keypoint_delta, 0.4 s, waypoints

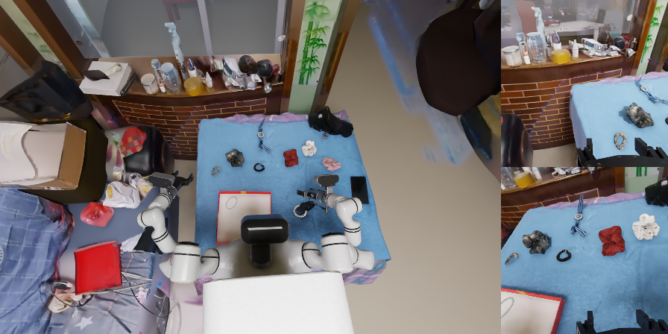R 239 1230 506, -33 79 52, 94 26 22, 64. L -327 1164 562, 18 57 81, 98 0 -21, 64. Camera 1395, -1 89 46, 100 2 0

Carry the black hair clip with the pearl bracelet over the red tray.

R444527488519543416524541384
